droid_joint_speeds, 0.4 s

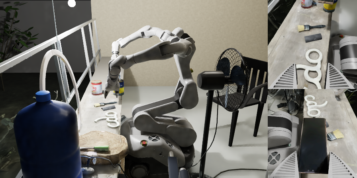R joints 52 -71 -147 -86 50 3 62, 495 -291 197, 7 56 -83, 99 -13 -1, 78. L joints -43 61 130 -93 -56 14 -53, 541 163 208, 8 -56 -83, -99 -13 -1, 76. Camera 558 1842 877, -11 -93 -34, -99 11 0

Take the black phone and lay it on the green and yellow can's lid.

[0.15, -0.27, -0.10, 0.07, -0.14, 0.03, 0.12, 0.69, 0.00, 0.00, 0.00, 0.00, 0.00, 0.00, 0.00, 0.35]
